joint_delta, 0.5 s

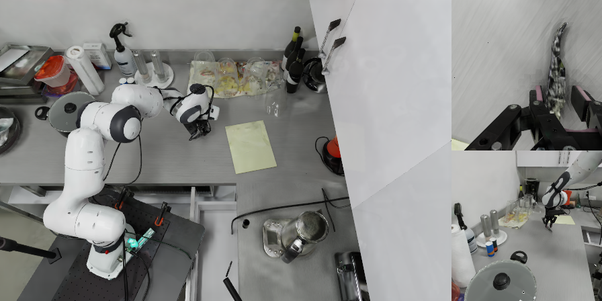R joints 10 47 -22 -101 24 142 10, 635 -114 24, -2 0 -100, 57 82 -1, 36. Camera -43 -504 1328, 42 16 -89, 35 -93 0

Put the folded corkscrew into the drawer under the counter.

R493517503513520515486500
